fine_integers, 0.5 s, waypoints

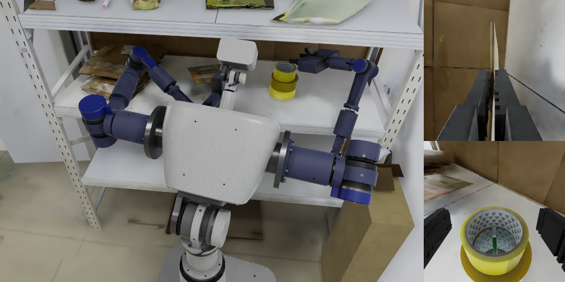R 762 -156 207, 51 80 -32, 84 -54 0, 59. L 664 106 108, 99 -7 -14, -15 -9 -98, 3. Base. Camera -603 -212 981, 69 22 -69, 30 -95 0
76183,-15577,20700,-19161,-10430,-13705,5930,66402,10593,10781,-13605,13183,-12580,329,0,0,0

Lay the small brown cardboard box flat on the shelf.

76184,-15520,20800,-19133,-10421,-13711,6045,66394,10499,8323,-15761,13967,-12400,1869,-9,-10,5
